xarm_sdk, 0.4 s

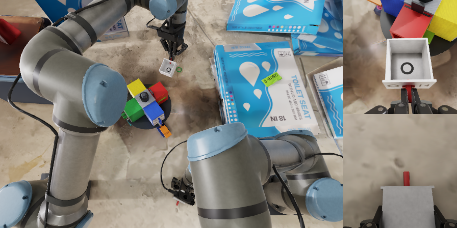R -19 -52 21, -41 20 -89, 43 90 0, 60. L 599 -9 258, -31 9 -94, 44 90 -6, 8. Camera 75 7 945, 33 -1 -94, -1 -100 1
right.set_servo_cartesian([-19.0, -52.3, 20.5, -180.0, -27.2, 154.5])
right.set_gripper_position(586)
left.set_servo_cartesian([598.7, -9.1, 257.9, -176.3, -18.8, 152.6])
left.set_gripper_position(77)

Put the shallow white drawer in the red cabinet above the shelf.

right.set_servo_cartesian([-19.1, -52.5, 20.4, -179.9, -27.2, 154.5])
right.set_gripper_position(189)
left.set_servo_cartesian([567.1, -62.9, 146.1, -179.8, -19.7, 130.1])
left.set_gripper_position(0)
